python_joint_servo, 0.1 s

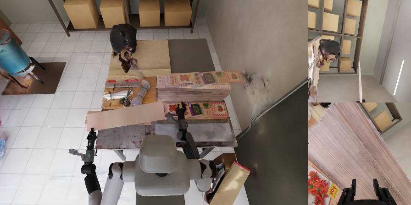R joints -12 11 -16 -124 -51 32 4, 495 -173 162, 100 -5 -4, 0 -61 79, 34. L joints 52 19 -43 -111 -136 37 -27, 302 461 178, 95 -7 30, -29 17 94, 3. Camera -122 25 1222, 52 0 -86, -2 -100 -2
right.servo_j([-0.204, 0.198, -0.280, -2.171, -0.888, 0.551, 0.074])
right.gripper.move(0.034)
left.servo_j([0.904, 0.326, -0.751, -1.933, -2.371, 0.652, -0.467])
left.gripper.move(0.003)

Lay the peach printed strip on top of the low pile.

right.servo_j([-0.248, 0.234, -0.423, -2.157, -1.092, 0.548, -0.069])
left.servo_j([0.836, 0.263, -0.659, -2.107, -2.333, 0.501, -0.429])
left.gripper.move(0.000)
